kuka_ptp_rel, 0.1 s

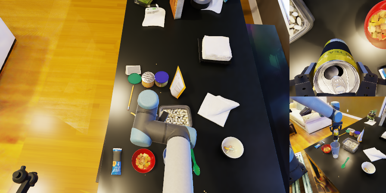R joints -191 -79 114 -125 -90 109, 515 35 191, -1 0 -100, -87 50 1, 54. Camera 199 46 1116, 46 0 -89, 0 -100 0

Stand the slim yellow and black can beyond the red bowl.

PTP_REL {A1 0.06, A2 0.01, A3 0.03, A4 -0.05, A5 0.00, A6 0.06}
GRIP(54.2)
